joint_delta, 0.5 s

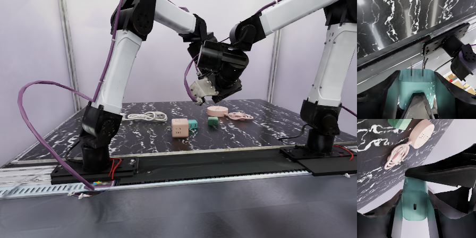R joints 80 85 59 -52 50 -42, 184 -81 164, 78 1 -63, 56 44 70, 27. L joints -49 116 103 -59 27 -52, 208 -88 157, -16 -52 -84, 0 -85 52, 42. Camera -484 163 282, 95 -12 -30, -13 -99 0

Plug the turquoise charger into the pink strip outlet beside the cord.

R502504503495505501473 L501497493508504499524
